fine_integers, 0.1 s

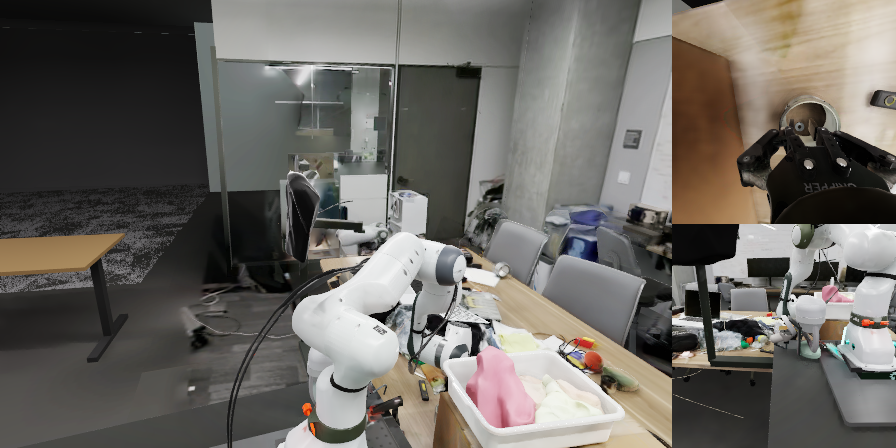R 466 243 26, -8 -10 -99, 16 98 -11, 29. Camera -202 -659 1029, 26 92 -28, 96 -27 0
46591,24298,2647,-2580,-30512,1661,2862

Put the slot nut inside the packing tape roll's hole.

46490,24327,3042,-2557,-30470,1597,2857
